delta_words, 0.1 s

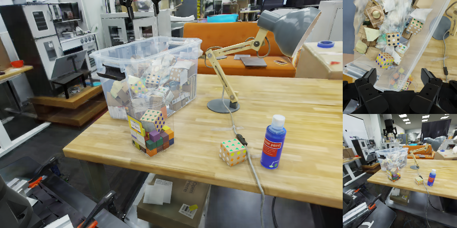R -95 45 789, 7 99 10, 98 -5 -18, 78. Camera 458, -3 48 88, 100 6 0

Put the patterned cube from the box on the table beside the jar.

R right 8 down 88 away 36 open 1
